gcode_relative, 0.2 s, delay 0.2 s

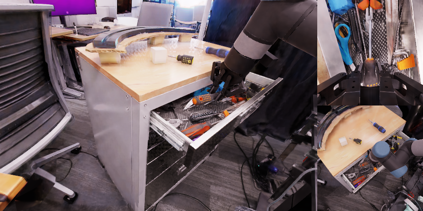R 443 167 -50, 29 -6 -95, -93 20 -30, 23. Camera 243 613 186, 60 -57 -56, -65 -76 8

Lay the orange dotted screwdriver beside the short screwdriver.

G91 G1 X1.8 Y-1.0 Z18.4 A0.2 B0.2 C7.8 S0.5
